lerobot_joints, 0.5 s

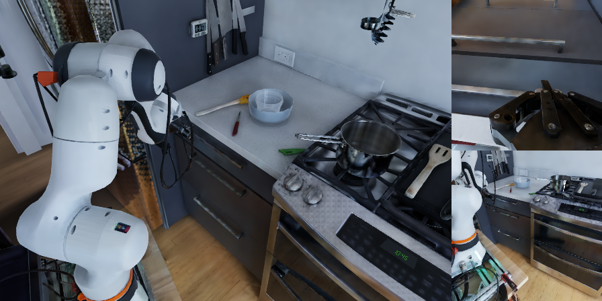R joints 47 30 6 -114 -77 149 104, 433 501 -83, 58 2 -81, -21 97 -12, 0. Camera 77 -434 720, 37 65 -66, 87 -49 -1
{"j1.pos": 47.3, "j2.pos": 30.1, "j3.pos": 6.5, "j4.pos": -114.4, "j5.pos": -76.5, "j6.pos": 148.6, "j7.pos": 103.5, "grip.pos": 0}

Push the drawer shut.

{"j1.pos": 45.5, "j2.pos": 33.0, "j3.pos": 6.7, "j4.pos": -111.2, "j5.pos": -75.2, "j6.pos": 151.1, "j7.pos": 99.5, "grip.pos": 0}
